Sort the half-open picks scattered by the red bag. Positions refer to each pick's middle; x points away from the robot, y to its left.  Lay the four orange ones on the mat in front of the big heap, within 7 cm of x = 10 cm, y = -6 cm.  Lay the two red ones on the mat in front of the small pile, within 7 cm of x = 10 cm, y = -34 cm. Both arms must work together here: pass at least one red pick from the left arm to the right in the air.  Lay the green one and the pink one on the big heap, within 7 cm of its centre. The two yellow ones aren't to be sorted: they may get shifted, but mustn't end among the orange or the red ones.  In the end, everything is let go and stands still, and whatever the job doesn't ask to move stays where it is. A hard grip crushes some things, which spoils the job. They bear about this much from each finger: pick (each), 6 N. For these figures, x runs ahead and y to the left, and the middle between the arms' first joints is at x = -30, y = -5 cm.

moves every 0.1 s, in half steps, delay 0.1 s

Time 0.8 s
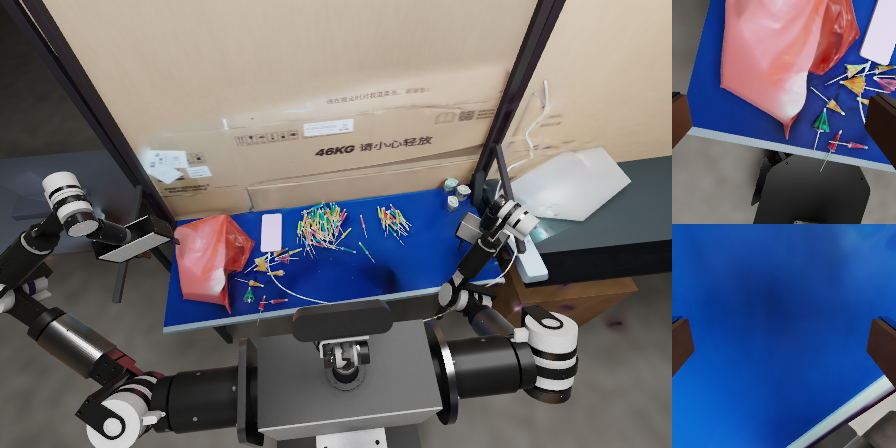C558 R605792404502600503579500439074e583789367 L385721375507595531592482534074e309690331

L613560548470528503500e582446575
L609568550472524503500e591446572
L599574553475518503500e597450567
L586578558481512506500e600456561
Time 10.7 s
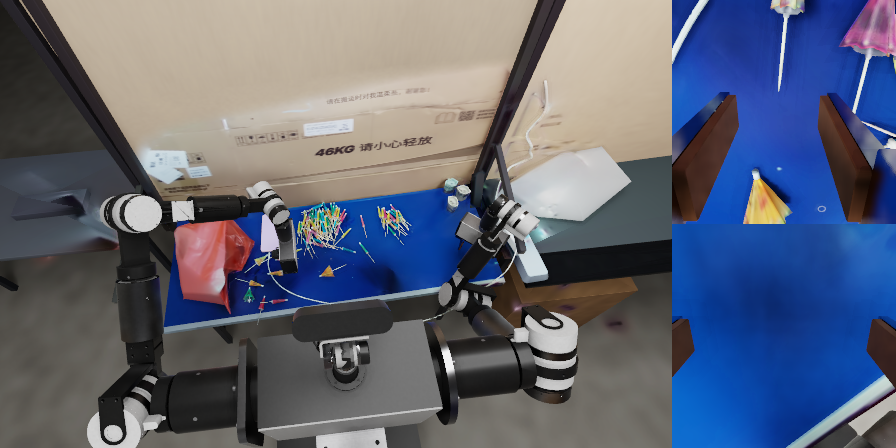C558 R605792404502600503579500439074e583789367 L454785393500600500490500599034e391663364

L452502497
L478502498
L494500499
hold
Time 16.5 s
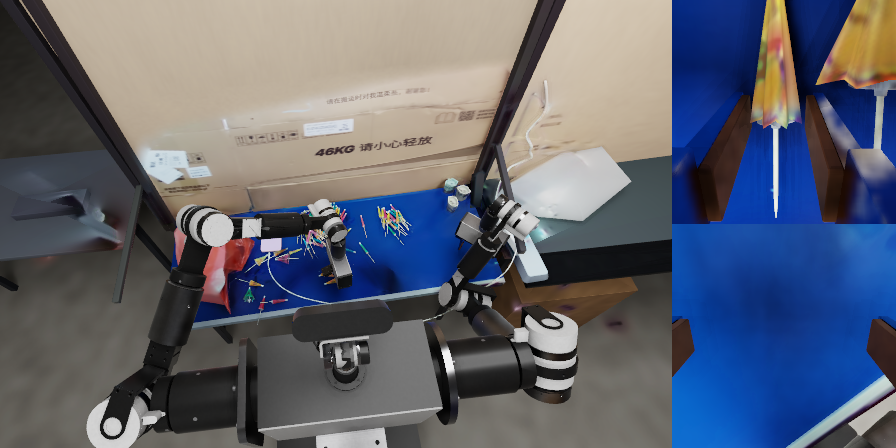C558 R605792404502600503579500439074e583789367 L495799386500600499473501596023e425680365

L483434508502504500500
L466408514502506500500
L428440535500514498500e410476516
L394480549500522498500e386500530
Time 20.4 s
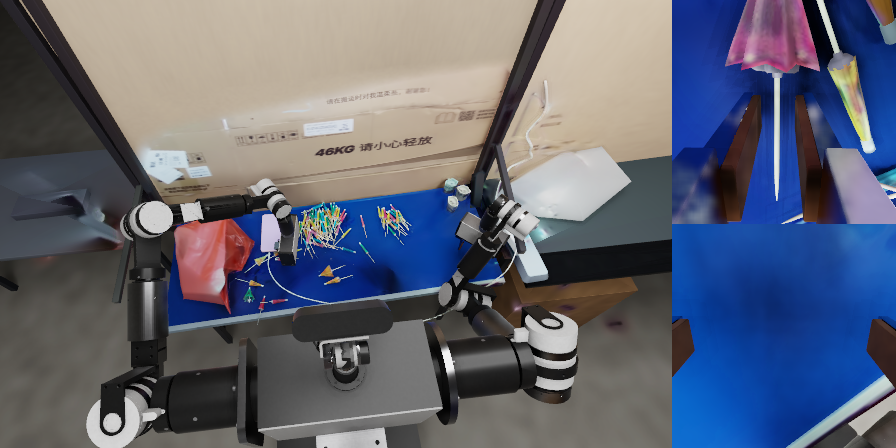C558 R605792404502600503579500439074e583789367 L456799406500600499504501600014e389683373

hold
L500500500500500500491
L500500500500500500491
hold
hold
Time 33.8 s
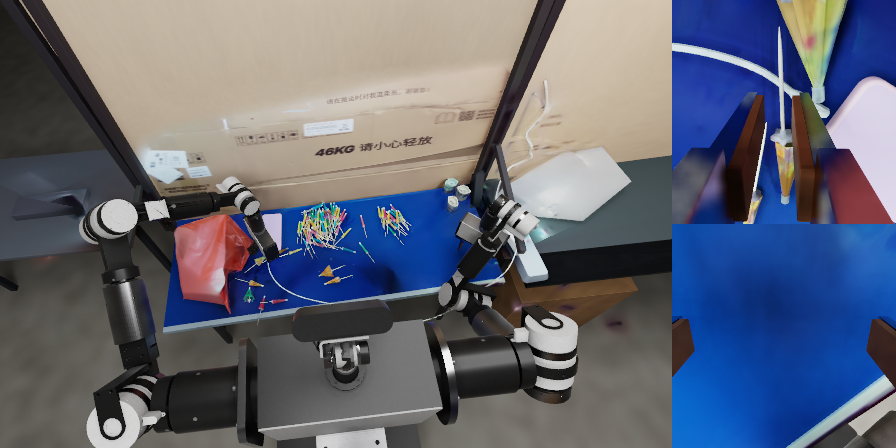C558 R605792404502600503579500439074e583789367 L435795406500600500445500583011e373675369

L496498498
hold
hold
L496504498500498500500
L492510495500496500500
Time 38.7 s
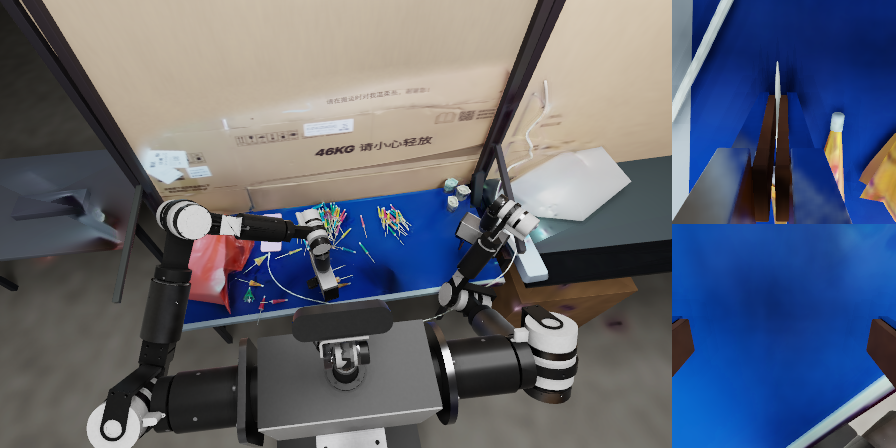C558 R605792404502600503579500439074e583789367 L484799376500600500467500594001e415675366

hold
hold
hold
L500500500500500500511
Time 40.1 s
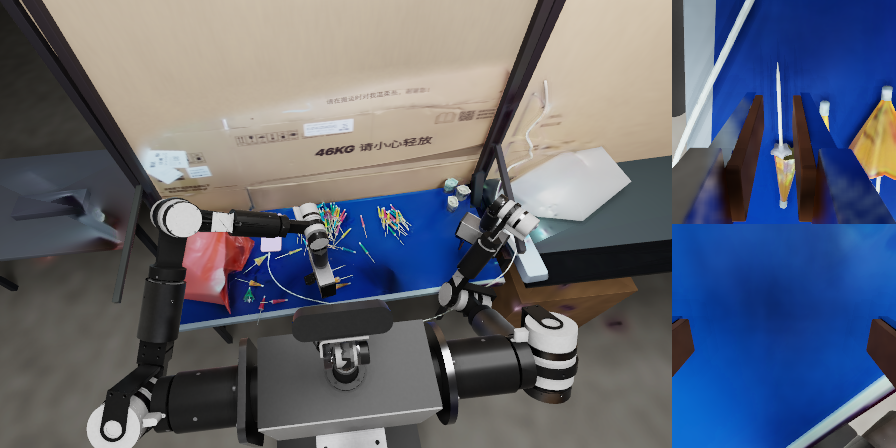C558 R605792404502600503579500439074e583789367 L481789376500600499471501596012e408672366

L398472495502578498500
L394492493500586500539e377518517
L402500494498588500539
L408504492498588500516
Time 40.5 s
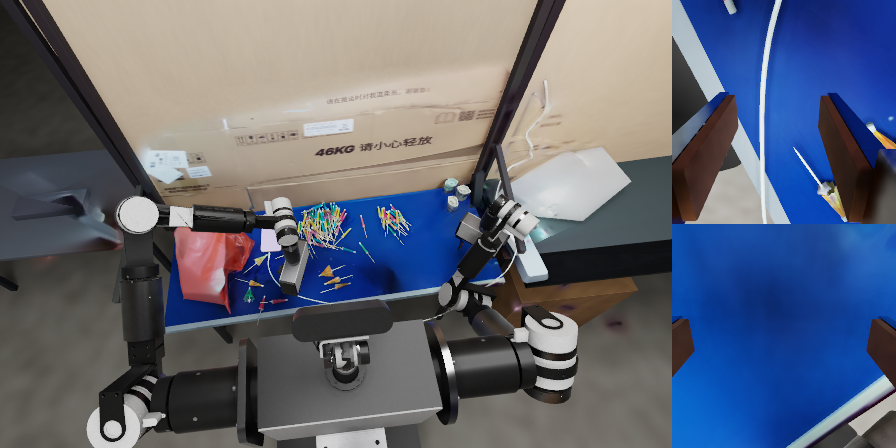C558 R605792404502600503579500439074e583789367 L461783374500600500529500596042e386671367

L410504492500588500500
L406504494500588498500
L402504494500588498500
L400504491500580500500
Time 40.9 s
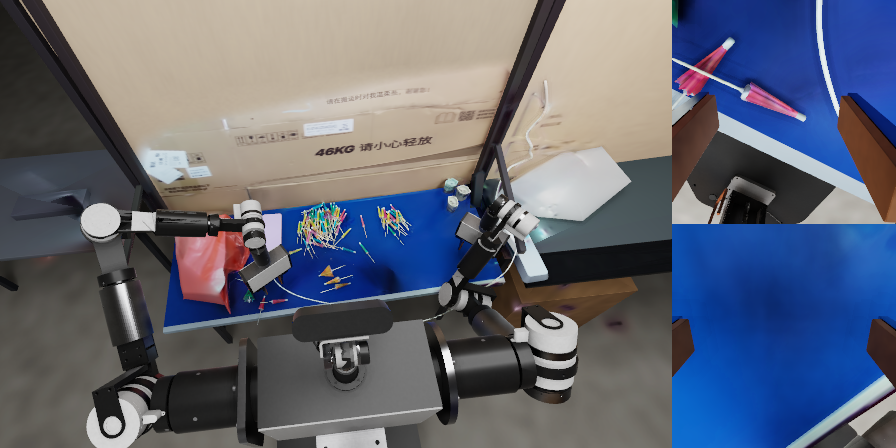C558 R605792404502600503579500439074e583789367 L438784373500600500588500547051e360678366

L398504491500572500500
L426504494500546500500
L456502497498520500500
L480500500498510500500
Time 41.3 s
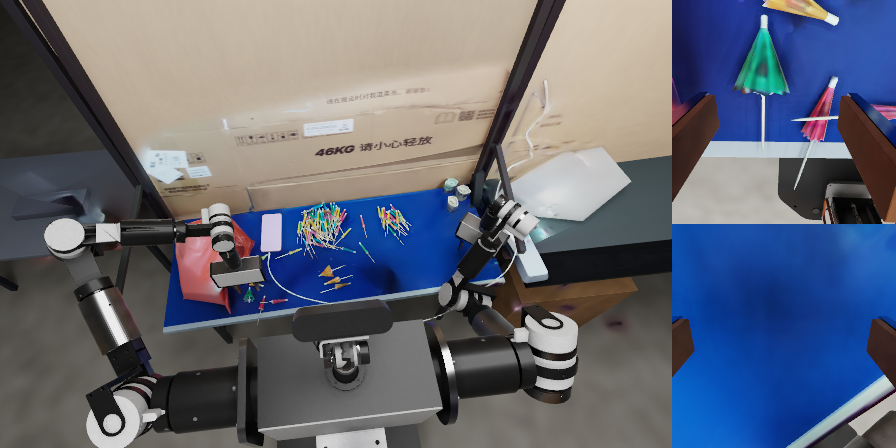C558 R605792404502600503579500439074e583789367 L423784372500600500599500513051e344683361

L494500499
hold
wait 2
L500510496500500500494
L501520492500500500494
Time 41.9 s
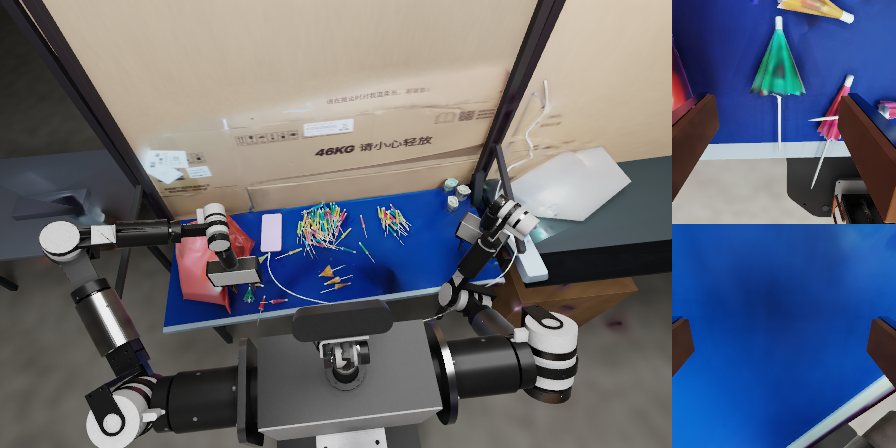C558 R605792404502600503579500439074e583789367 L421785371500600500599500510049e342685360

L499542488
L500560486
L499556490
L498544496e499544512
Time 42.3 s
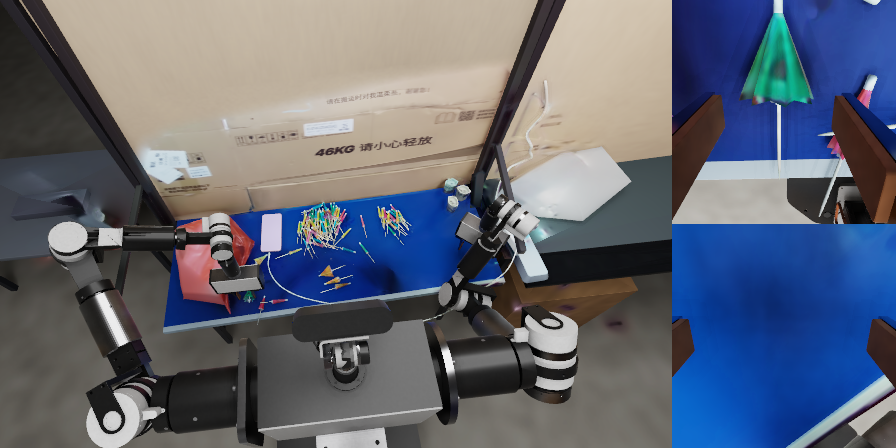C558 R605792404502600503579500439074e583789367 L421794369500600500599500510046e342689363

L500530498e495540510
L502520498
L500508498500498500489
L500502500500498500489
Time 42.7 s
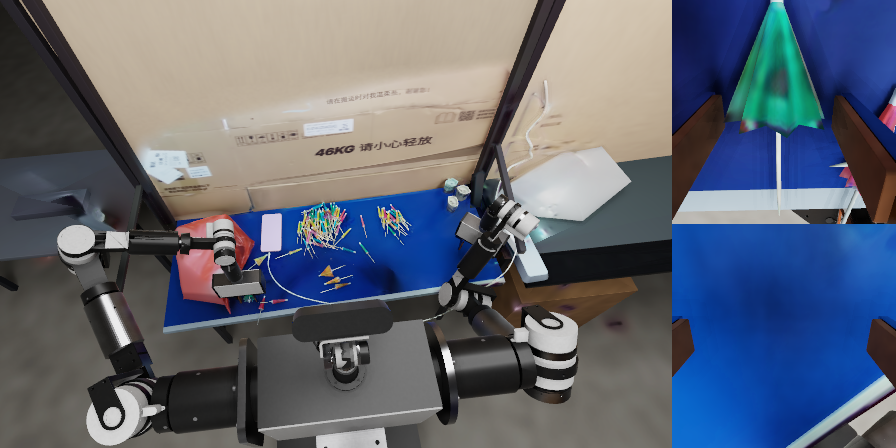C558 R605792404502600503579500439074e583789367 L421800369500600500599500510042e342695364

L500500500500500500495
hold
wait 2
L500488500
L500476500
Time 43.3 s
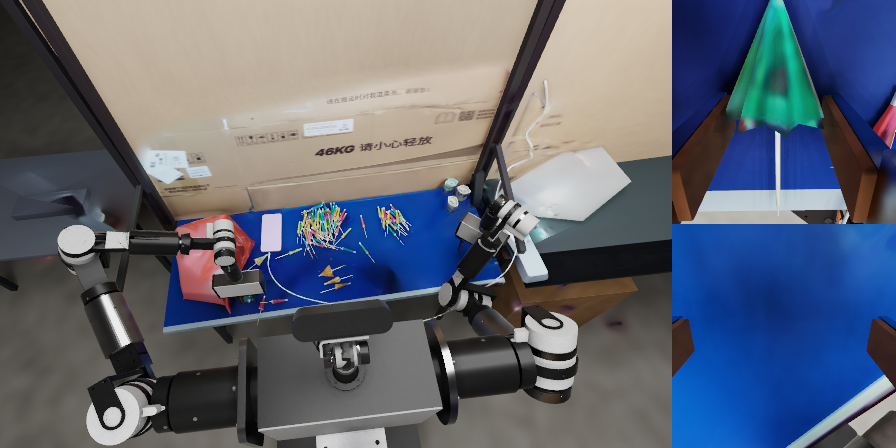C558 R605792404502600503579500439074e583789367 L421800369500600500599500511036e342695364

L500452502
L500434502e486478484
L500448502e487488489
L502468500
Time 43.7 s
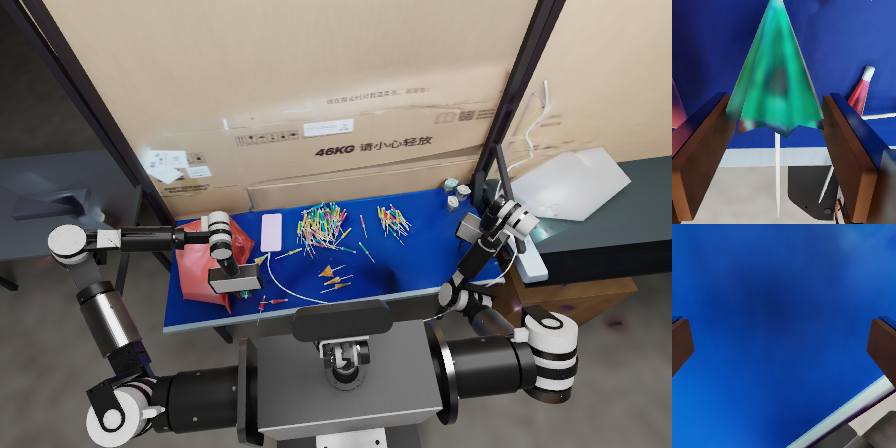C558 R605792404502600503579500439074e583789367 L421790369500600500599500511036e341691362

L500484500
L500494502
hold
hold
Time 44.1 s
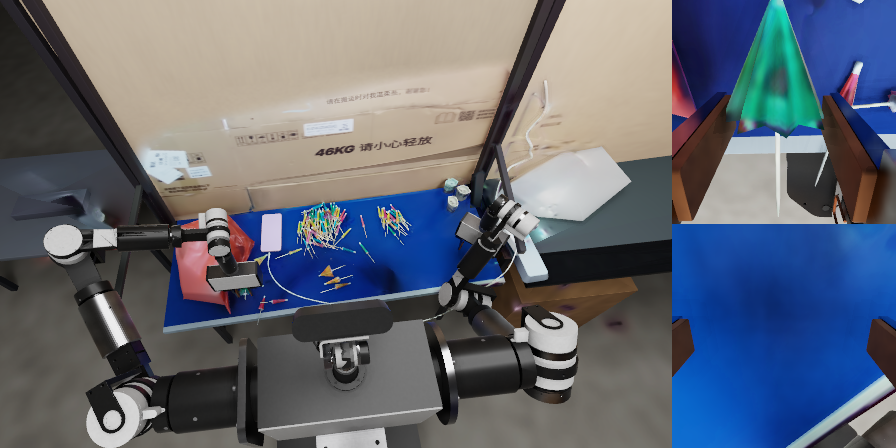C558 R605792404502600503579500439074e583789367 L421786369500600500599500511036e341689361

hold
L511492511
L520484522502500500500
L541466547506500499500
L559450569508500497500
L571460584510500497500
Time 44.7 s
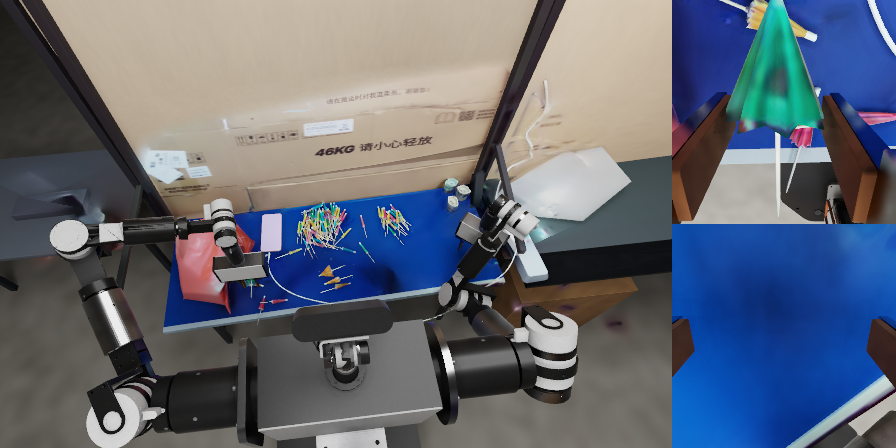C558 R605792404502600503579500439074e583789367 L428781377501600503599499511036e346687364

L581474593512500497500
L585488594512500497500
L584498596514500498500
L584502596512500499500
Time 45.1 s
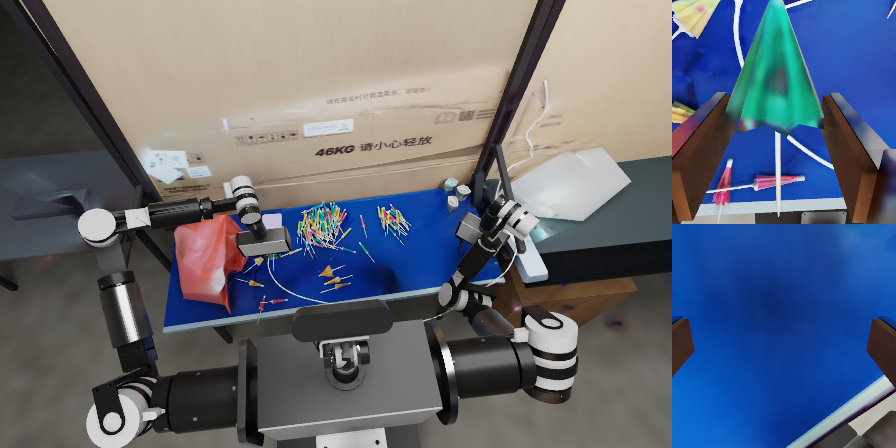C558 R605792404502600503579500439074e583789367 L445776397503599512599496511036e363684369

L583502593512502499500
L585502594510502497500
L584500596508500497500
L583508593
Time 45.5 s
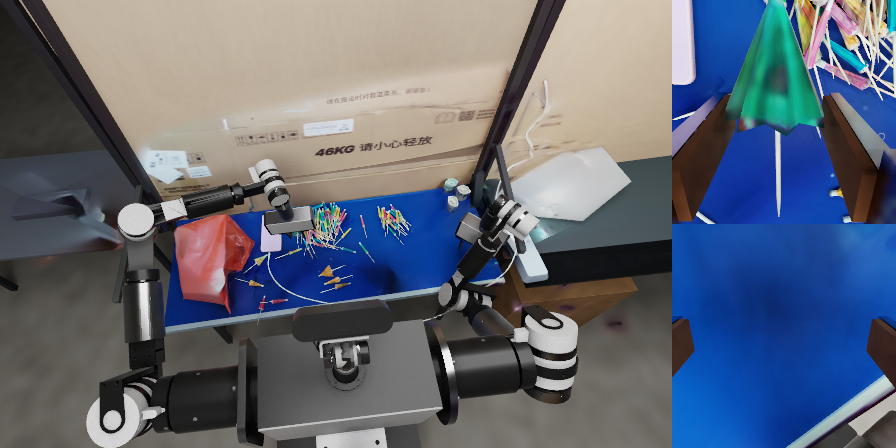C558 R605792404502600503579500439074e583789367 L463776418505598521599493510036e382687374

L583514591
L556538558
L527560527
L509548511
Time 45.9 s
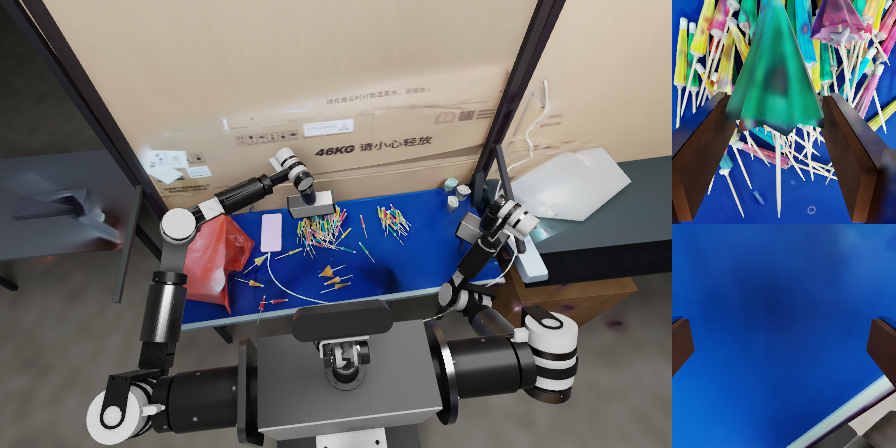C558 R605792404502600503579500439074e583789367 L477781434505597522599493510036e400696376

L504530500
L500512500
hold
hold
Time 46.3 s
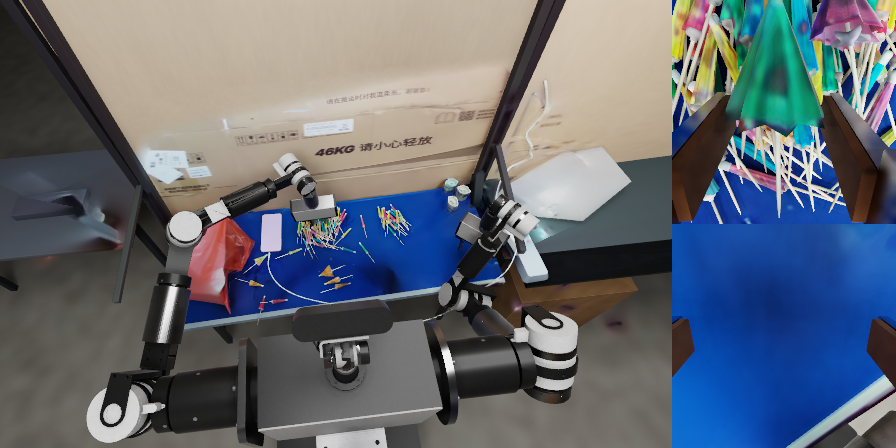C558 R605792404502600503579500439074e583789367 L478787435505597522599493510036e402700377

hold
L500500500500500500507
L500500500500500500507
hold
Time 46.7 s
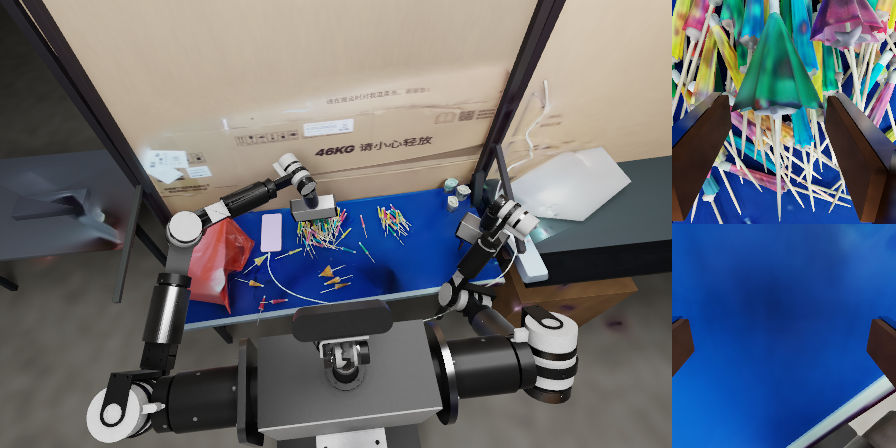C558 R605792404502600503579500439074e583789367 L478787435505597522599493510041e402700377

hold
hold
hold
L500484500
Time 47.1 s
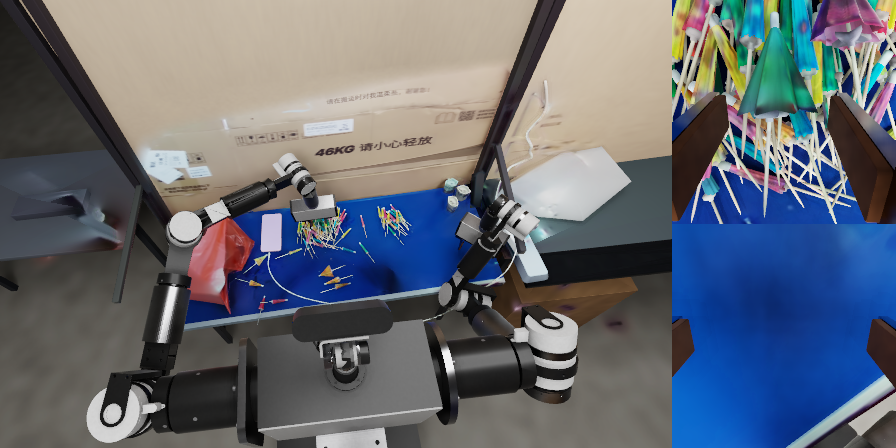C558 R605792404502600503579500439074e583789367 L478787435505597522599493510042e402699377

L500470500
L480450482500496500500
L458438463498494500500
L432468442496474498500
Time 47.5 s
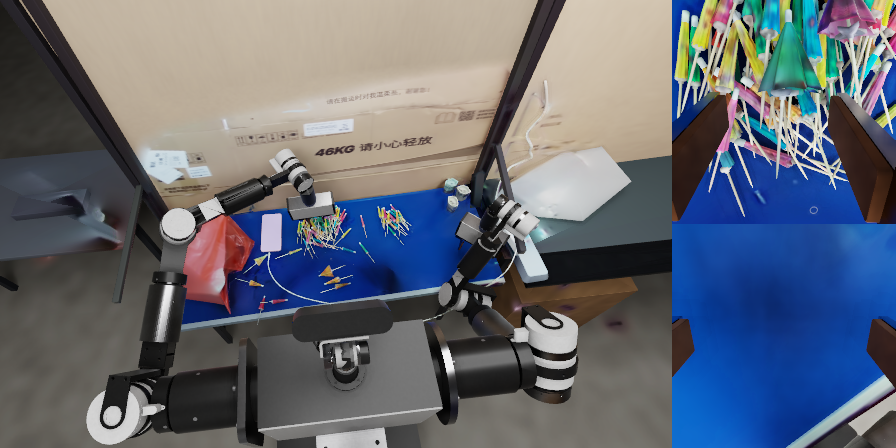C558 R605792404502600503579500439074e583789367 L474779432504598521599493512042e397694376

L413502426492456497500
L406514422490444497492
L406516422488434495492
L406516420488432495500
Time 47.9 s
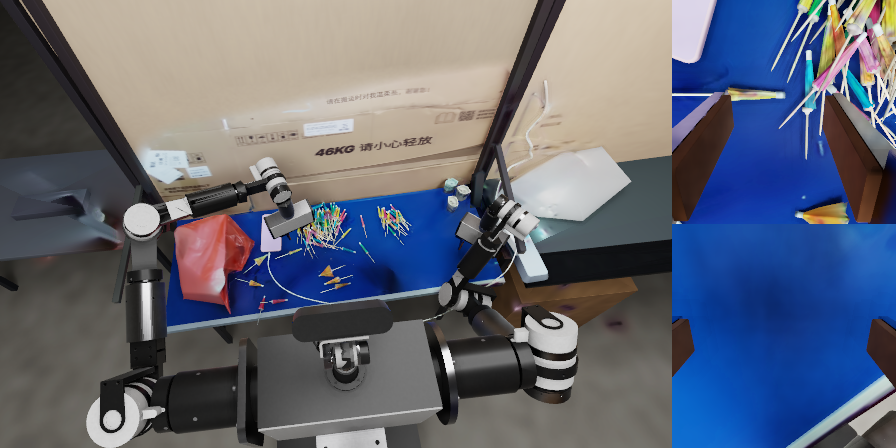C558 R605792404502600503579500439074e583789367 L454779413500599514584492553036e377686373

L406516420488430495500
L408516422487430495500
L408516422487432495500
L413516426490444497500e417482463
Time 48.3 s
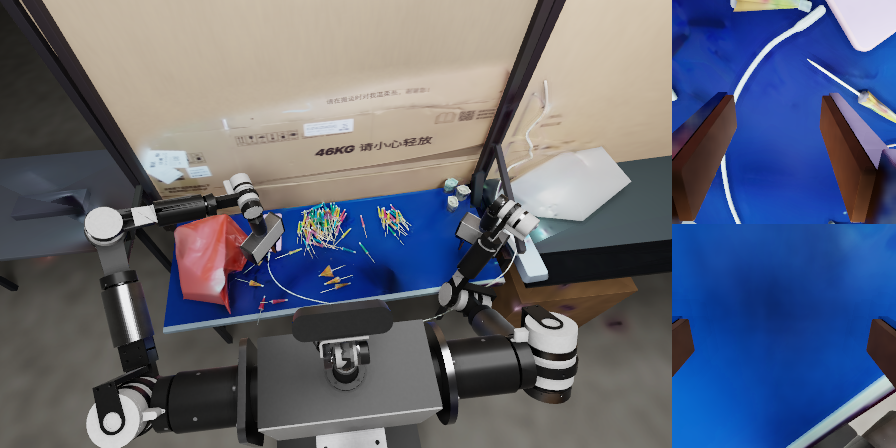C558 R605792404502600503579500439074e583789367 L436783398499600505550496586035e361684369

L419516431492456497500e422484461
L443510452496474498500
L465504470498486500500
L483502486498494500500
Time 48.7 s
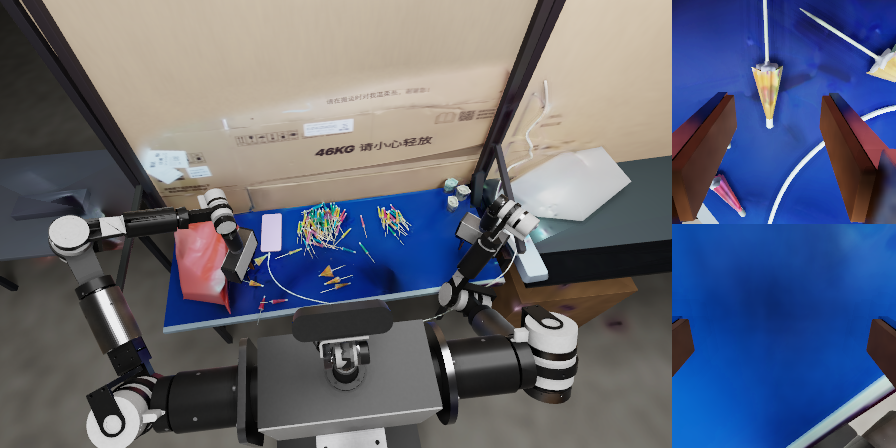C558 R605792404502600503579500439074e583789367 L421786384500600500523500597035e346682362

L496500498
hold
hold
hold
L500510500500500500491
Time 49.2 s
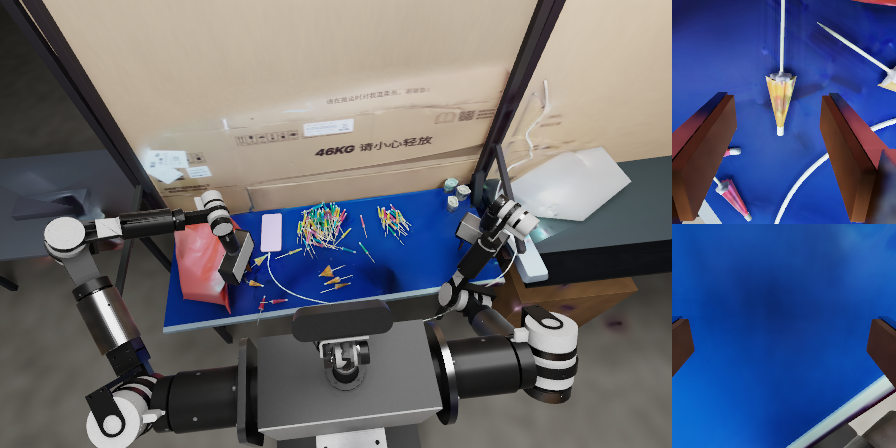C558 R605792404502600503579500439074e583789367 L421786384500600500523500597035e345682361

L500520500500502500491
L498540500
L498556500
L498552498
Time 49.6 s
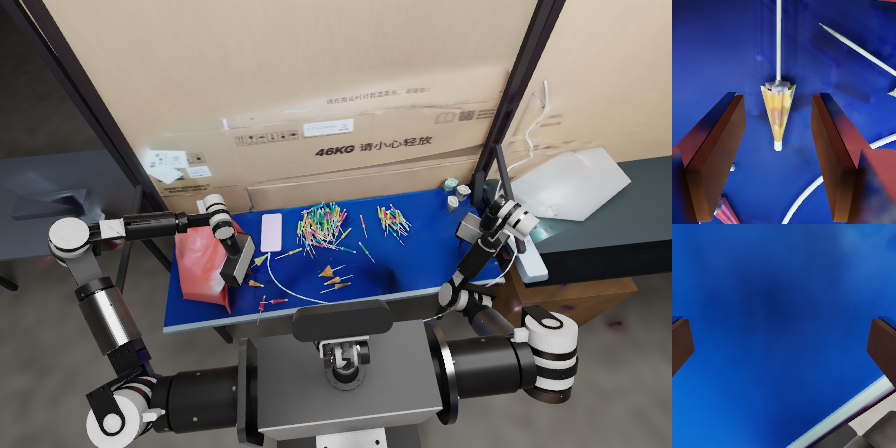C558 R605792404502600503579500439074e583789367 L420792385500600500524500597027e345685363

L498540498
L500526498
L500518498
L500510500500502500489
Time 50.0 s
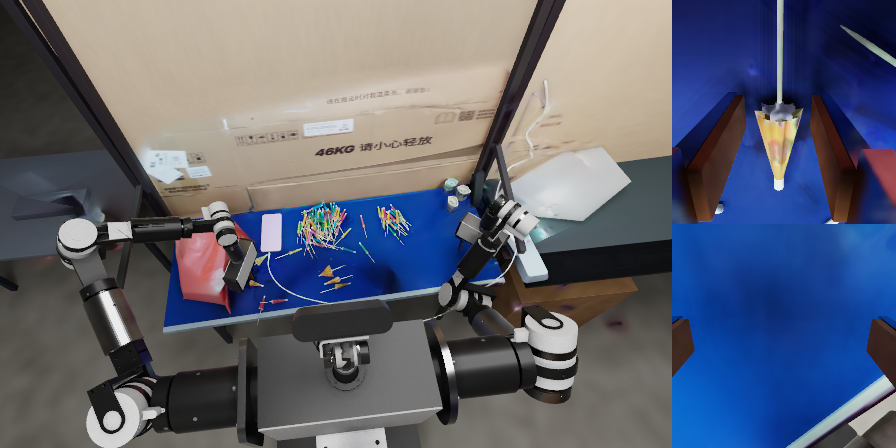C558 R605792404502600503579500439074e583789367 L420800384500600500524500597027e346689365

L500502500500502500489
hold
hold
hold
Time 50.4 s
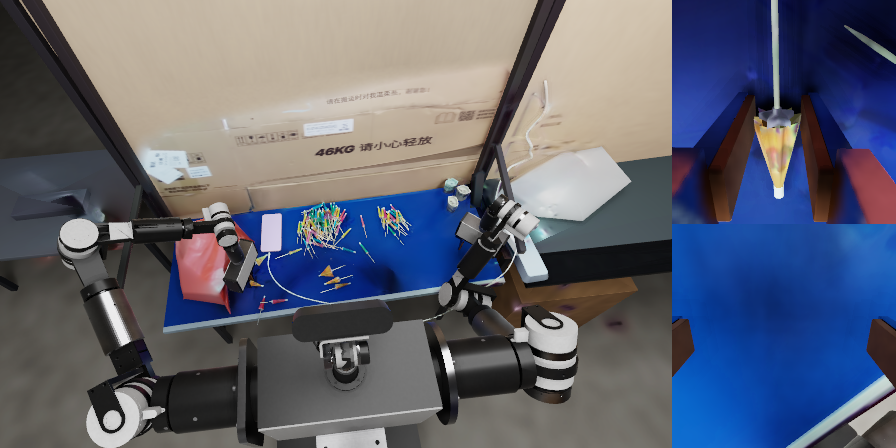C558 R605792404502600503579500439074e583789367 L420800384500600500524500597019e346689365

hold
L500488500
L500476500
L500454502
L500434502
L500446502
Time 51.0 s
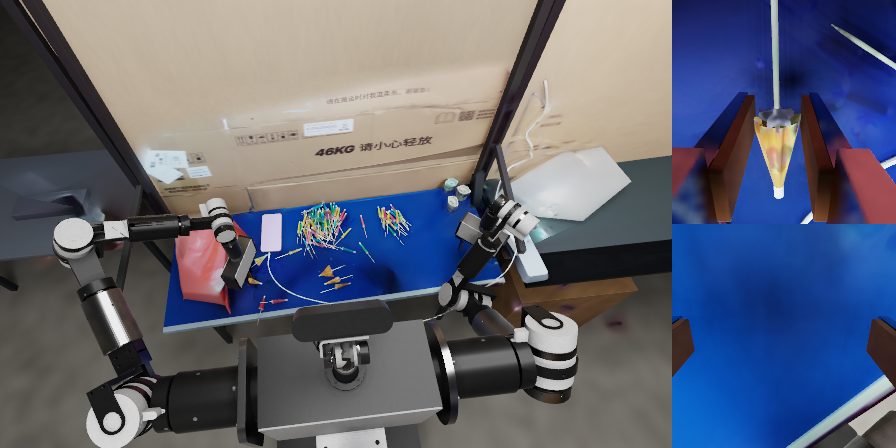C558 R605792404502600503579500439074e583789367 L420793384500600499525501597019e345686363

L500466502e491492493
L500484500e494502497
hold
hold
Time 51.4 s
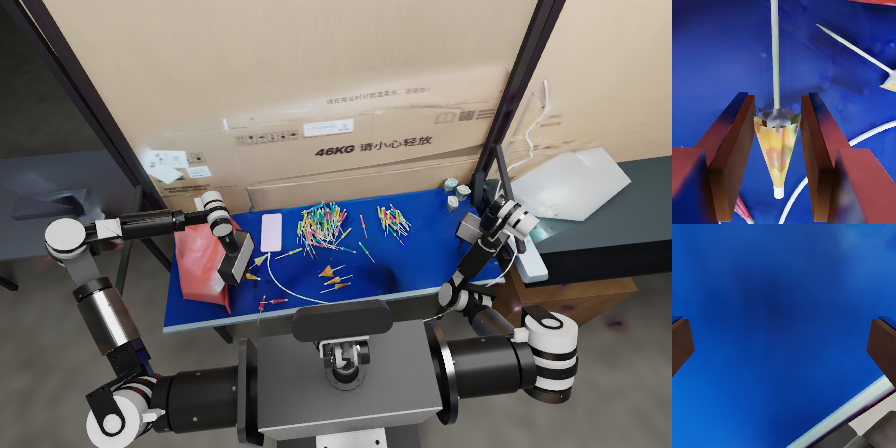C558 R605792404502600503579500439074e583789367 L420787384500600500525500597019e344683362

hold
L514498503500498500500
L527496507500496500500
L561494515500490500500
L586490521500486500500
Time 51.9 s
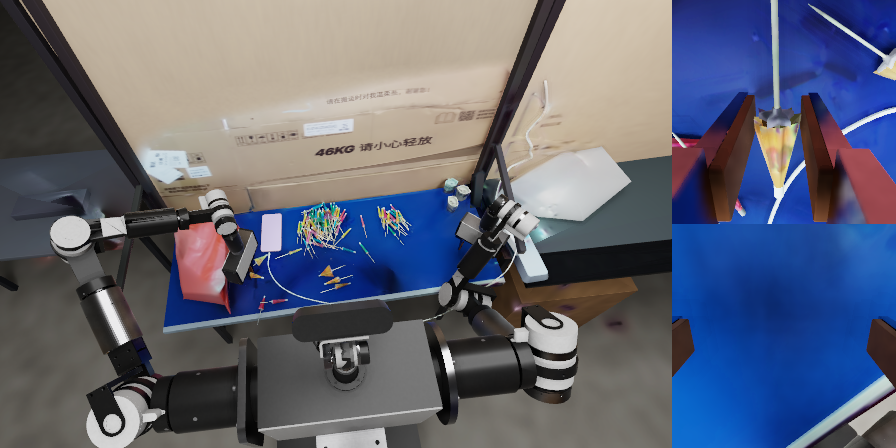C558 R605792404502600503579500439074e583789367 L427786386500600500520500598019e352682364

L602492523500482500500
L612496524500478500500
L616500526500476500500
L616500526500474500500
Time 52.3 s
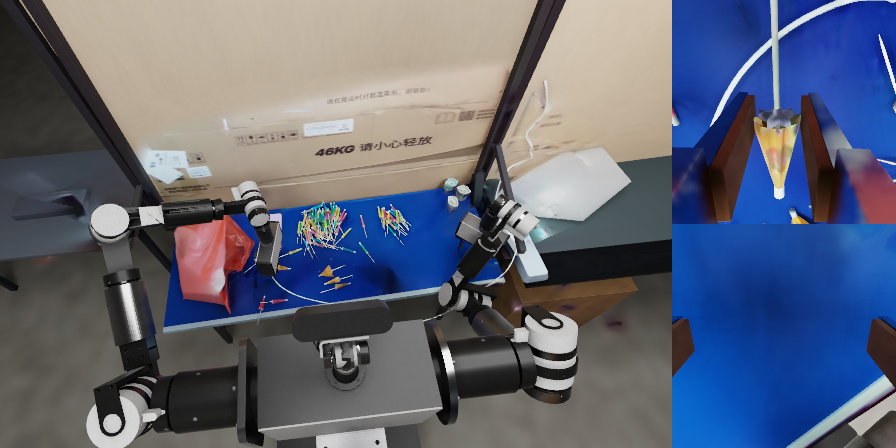C558 R605792404502600503579500439074e583789367 L447784391500600500506500600019e371681370

L614500524500476500500
L614502524500478500500
L616502526500482500500
L616502526500484500500e623520493
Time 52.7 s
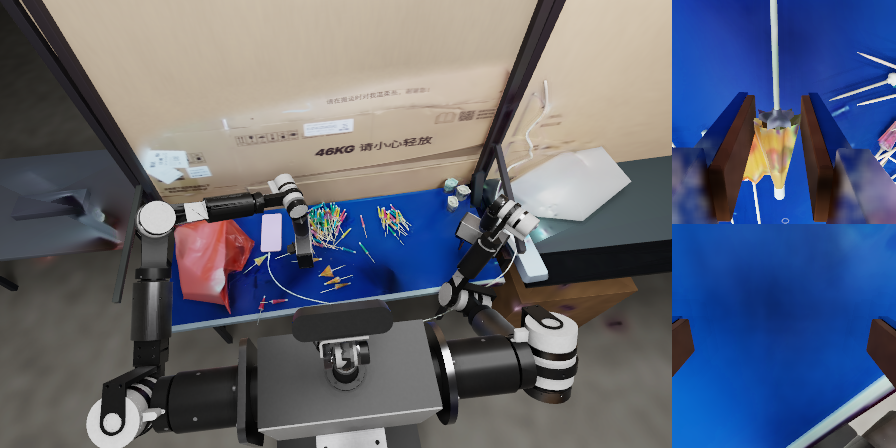C558 R605792404502600503579500439074e583789367 L472784397501600500488500599019e395684373

L600530521500492500500e609538494
L585556517
L546564507
L512564499
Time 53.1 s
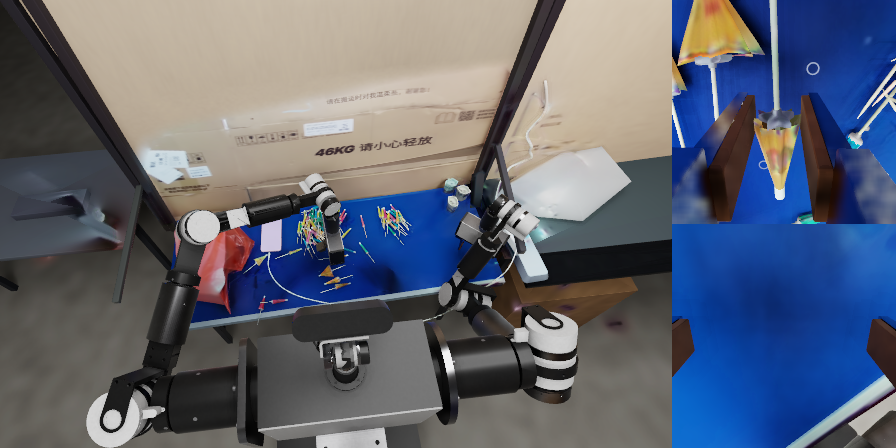C558 R605792404502600503579500439074e583789367 L492792402501600500483500598018e416692372

L500544500
L500524498
L500510500
hold
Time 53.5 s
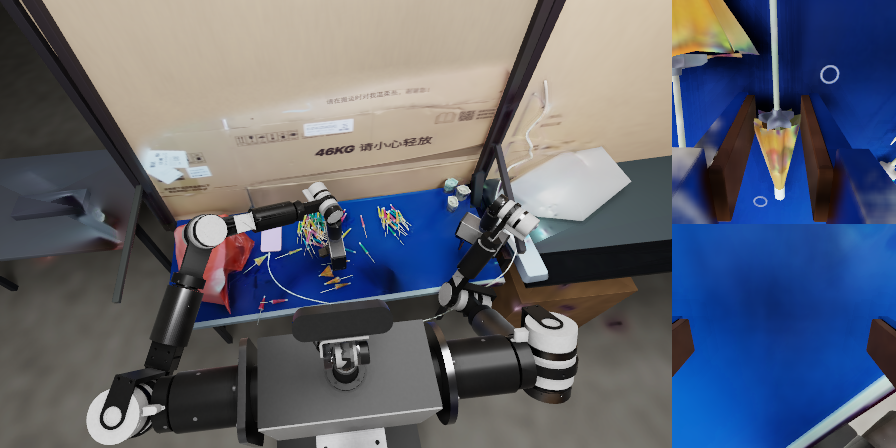C558 R605792404502600503579500439074e583789367 L493800402501600500483500599018e418697373

hold
hold
L500500500500500500507
L500500500500500500507
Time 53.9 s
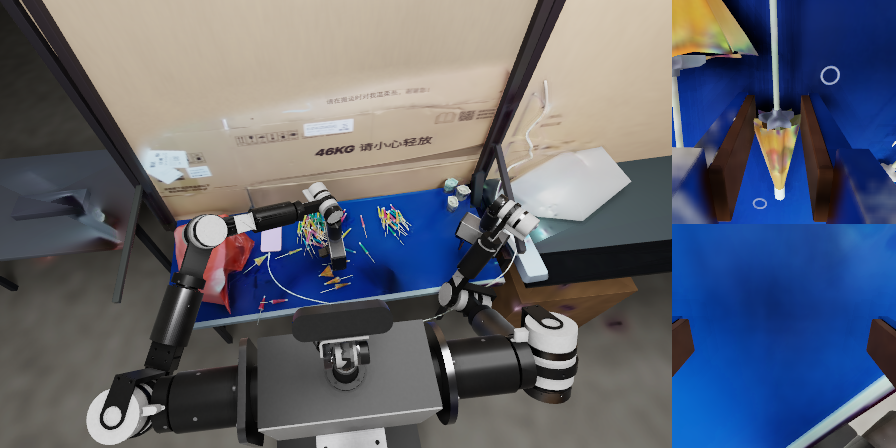C558 R605792404502600503579500439074e583789367 L492800402501600500483500599022e418697373

hold
hold
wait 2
L500484500
L500466500
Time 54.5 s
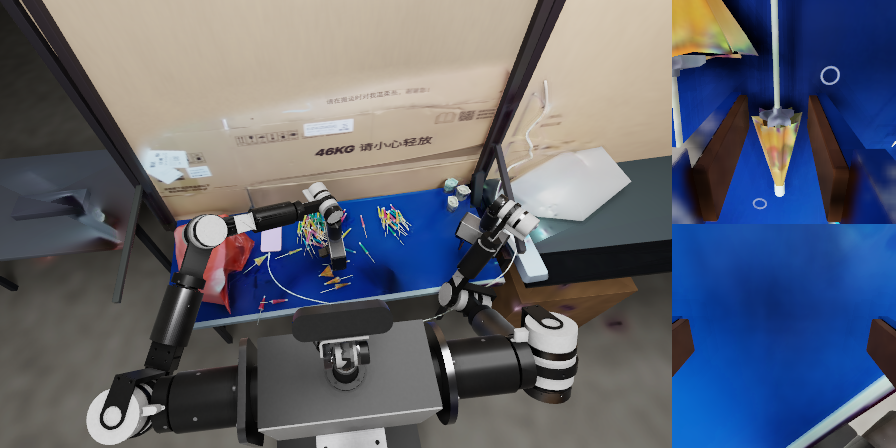C558 R605792404502600503579500439074e583789367 L492799402500600500483500598025e417695373

L487434491
L472408481
L436438461500500500509
L404476439500502500509
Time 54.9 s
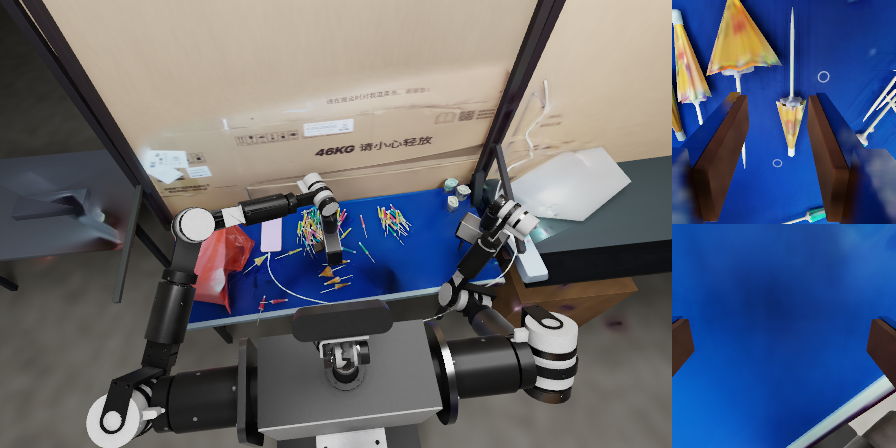C558 R605792404502600503579500439074e583789367 L485785396500600499483501599031e408685372

L393494432
L393500432
L391502432500502500500
L391502432
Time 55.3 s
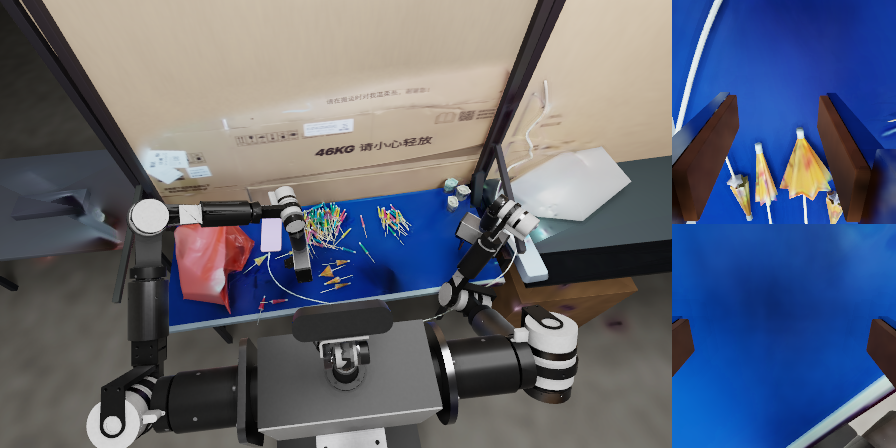C558 R605792404502600503579500439074e583789367 L462785381500600499485501599033e386676370

L398502435500502500500
L404504439
L432502459
L460500476
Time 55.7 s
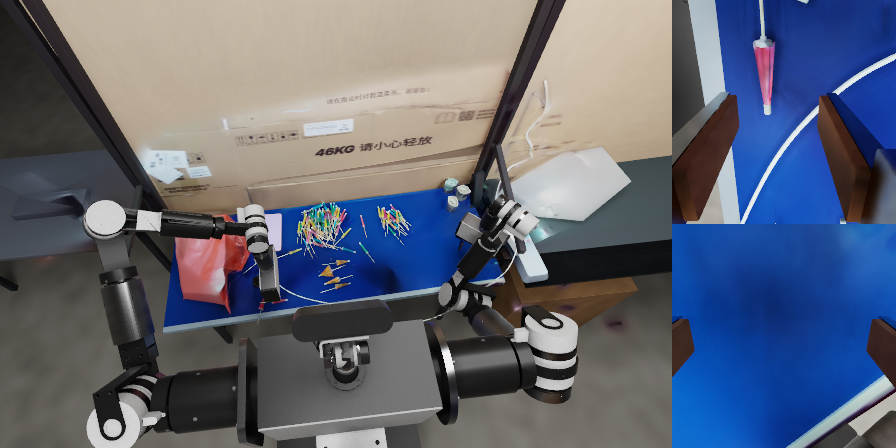C558 R605792404502600503579500439074e583789367 L444786370500600499486501599033e370672366

L481500488
L496500498
hold
hold
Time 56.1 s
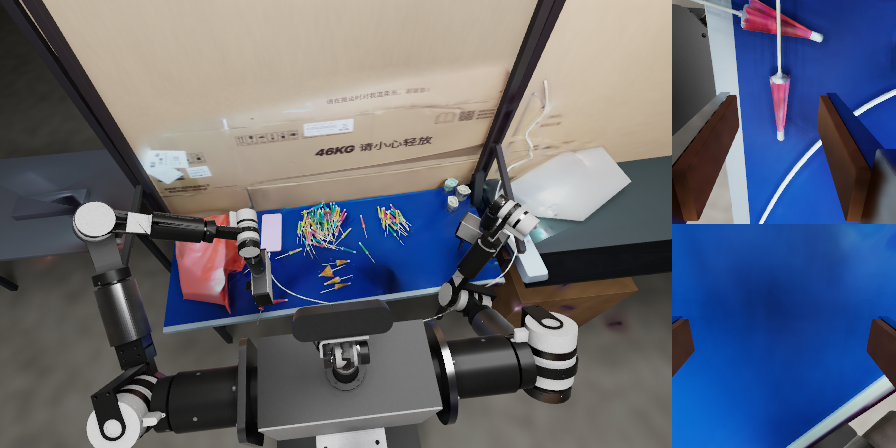C558 R605792404502600503579500439074e583789367 L440786367500600499486501599033e365672365

L498508500500502500487
L498518500500502500487
L498540498500500500494
L498558498
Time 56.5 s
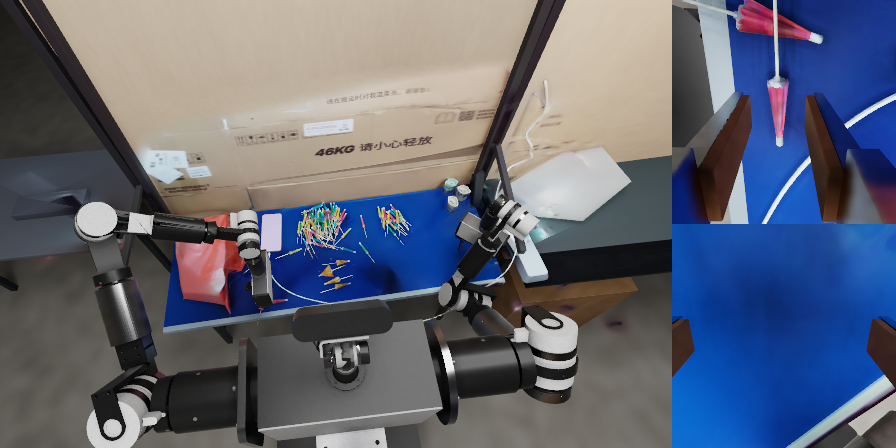C558 R605792404502600503579500439074e583789367 L440789368500600500486500599022e366673366

L498550496
L498540498
L500528500e501528512
L500518498e497526510
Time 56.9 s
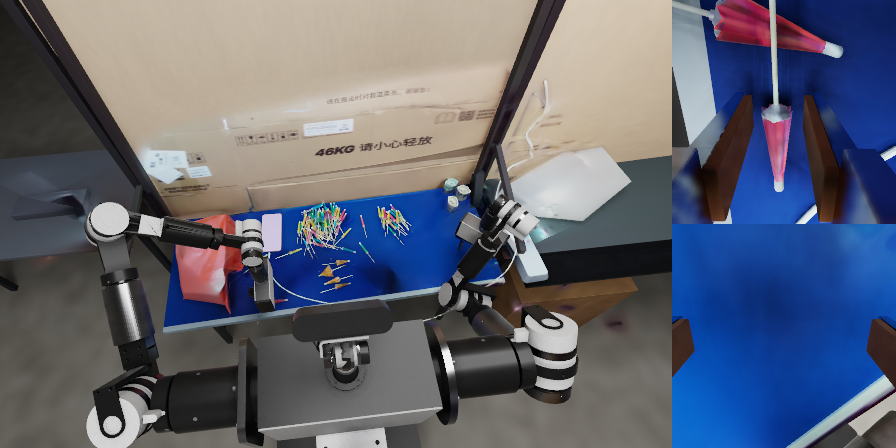C558 R605792404502600503579500439074e583789367 L440799367500600500486500599021e368679369

L500508498500500500490
L500502500500500500490
hold
hold
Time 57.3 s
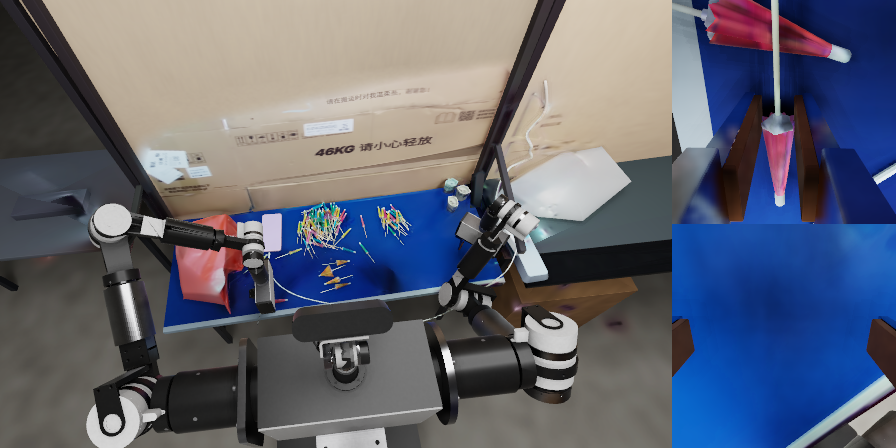C558 R605792404502600503579500439074e583789367 L440800367500600500486500599013e368681370

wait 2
L500486500
L500474500
L500454500
L500436500
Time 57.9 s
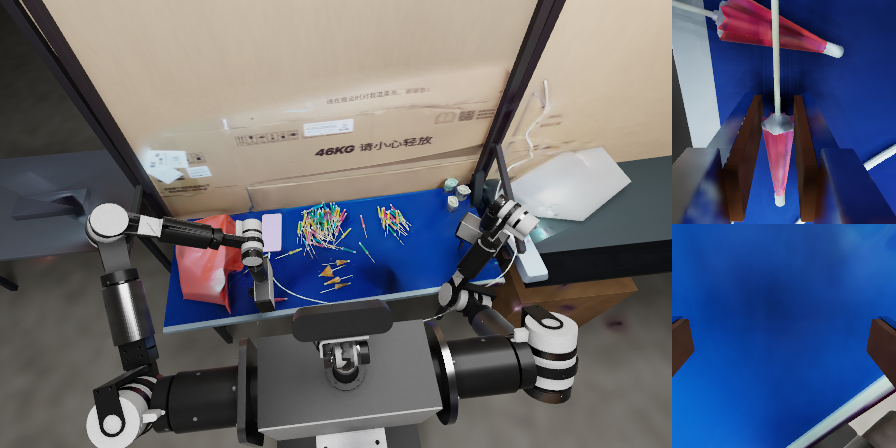C558 R605792404502600503579500439074e583789367 L440795367500600499486501599013e366678368

L502448502
L502466502
L500482500e490502499
L500494500e494508501
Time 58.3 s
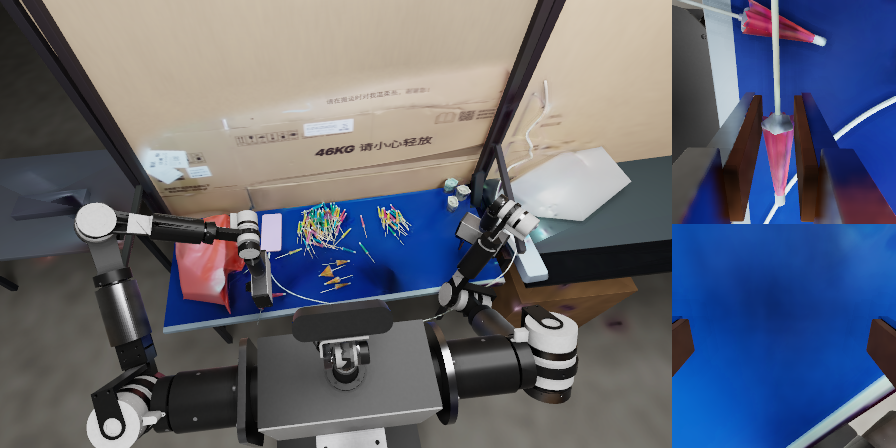C558 R605792404502600503579500439074e583789367 L440787367500600500486500599013e364674366

hold
hold
hold
R487494509500500502460 L507498507502498500500
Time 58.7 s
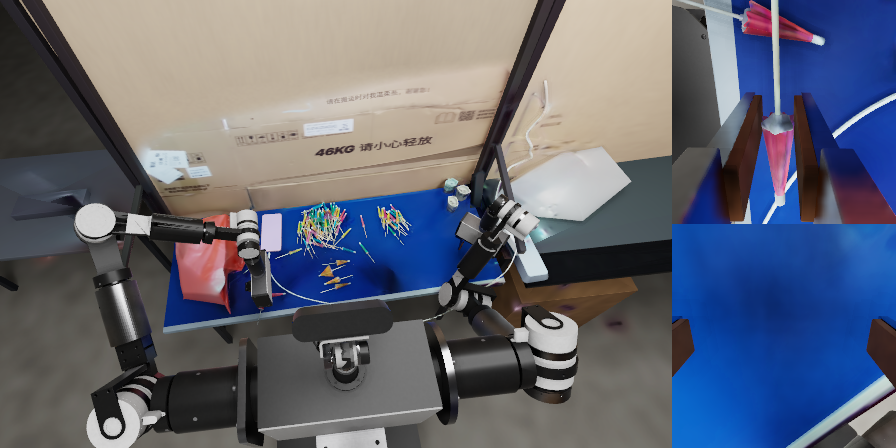C558 R605792404502600503579500439074e583789367 L440786367500600500486500599013e364675366

R476488518500500502460 L515494512502496498500
R448472539501502506469 L535484526506490497500
R424460556503504512483e425440524 L552478540509484495500
R405456560504506517493e417432521 L567480549515478492500
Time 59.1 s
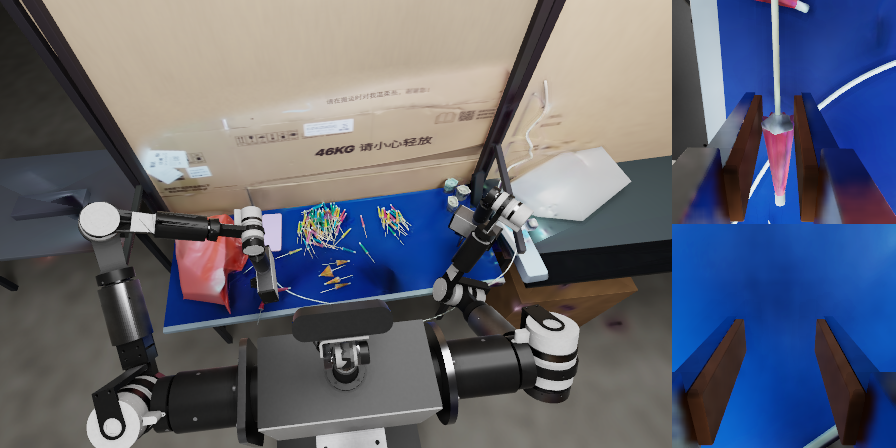C558 R596787411498600503578504437027e576783370 L446784372502600503480497598013e368673366

R395454559504506521500 L576482556519470488500
R388458546504504521500 L578488559521466488500
R382462534504506519500 L580494561521466488500
R377468517502504516500e447470484 L580498561521466488500
